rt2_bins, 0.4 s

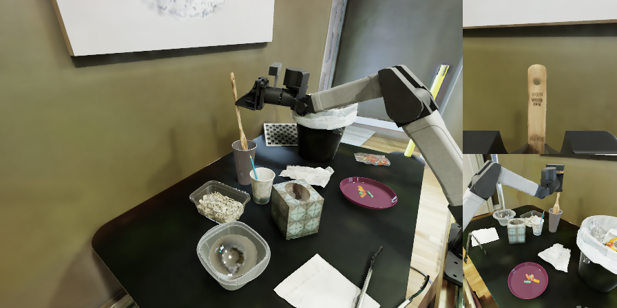R 672 16 339, 90 43 11, 43 -90 4, 17. Camera 138 604 546, 62 -63 -46, -72 -69 -3

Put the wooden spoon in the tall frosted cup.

0 131 124 85 130 138 107 255
